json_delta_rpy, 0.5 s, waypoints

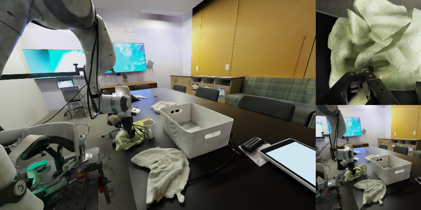R 375 346 17, 0 0 -100, -26 97 0, 47. Camera 309 -341 445, 36 88 -30, 92 -39 -5

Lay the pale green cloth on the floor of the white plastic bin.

{"arm": {"position": {"x": 2.7, "y": -2.2, "z": 92.7}, "rotation": {"roll": -0.1, "pitch": 0.1, "yaw": 0.0}, "grip": 0.09}}
